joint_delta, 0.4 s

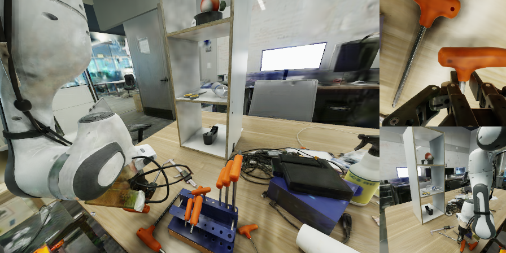R joints 12 30 -7 -159 -20 200 0, 362 70 55, 14 6 -99, -42 91 0, 18. Camera 203 -278 479, 73 53 -42, 55 -83 -8

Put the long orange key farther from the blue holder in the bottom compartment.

R491508517583508449526482
